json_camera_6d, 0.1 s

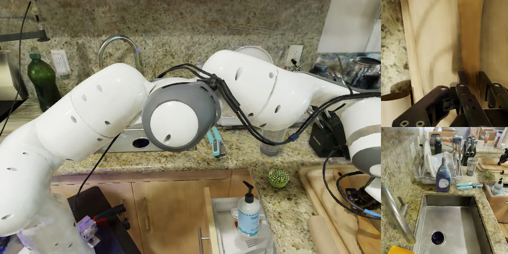R 459 222 668, 5 64 77, 99 8 -13, 22. Camera 612, 0 -84 -54
{"arm": {"position": [0.459, 0.222, 0.668], "rotation": [0.143, -0.764, 0.629, 0.989, 0.080, -0.127], "gripper": 0.022}}

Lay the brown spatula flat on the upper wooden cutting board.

{"arm": {"position": [0.466, 0.227, 0.677], "rotation": [0.150, -0.791, 0.593, 0.987, 0.087, -0.133], "gripper": 0.000}}
